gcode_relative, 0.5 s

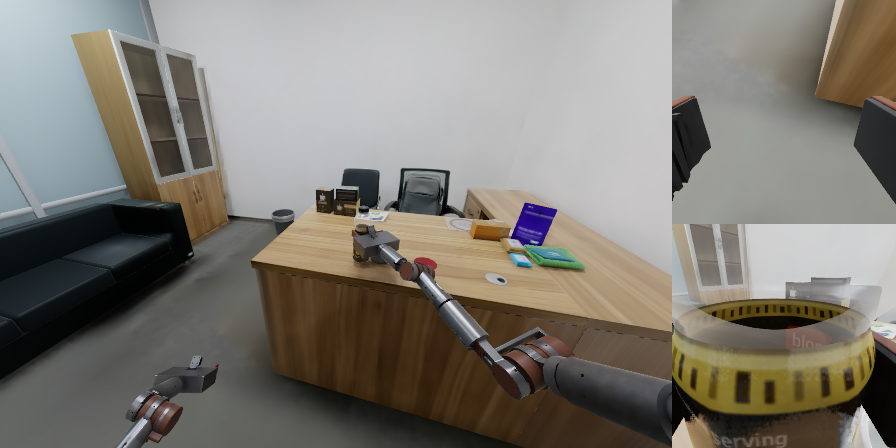R 961 -107 143, 92 38 0, 38 -92 0, 68. L 666 466 -247, 75 2 -67, 0 -100 -4, 72. Base. Camera 139 2 550, 91 0 -41, 0 -100 0

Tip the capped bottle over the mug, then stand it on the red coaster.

T1 G91 G1 X-5.6 Y17.2 Z20.9 A0.0 B0.0 C0.0 S60.1
